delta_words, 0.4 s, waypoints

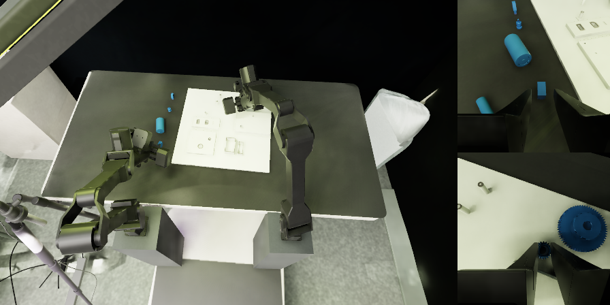R 69 855 678, -14 86 50, 96 0 27, 11. L -259 838 479, 27 64 71, 94 -1 -35, 25. Camera 887, 1 88 47, 100 -1 0

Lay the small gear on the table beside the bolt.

R right 4 up 15 near 2 tipaway 0 close 11 L up 4 tipaway 0 open 1
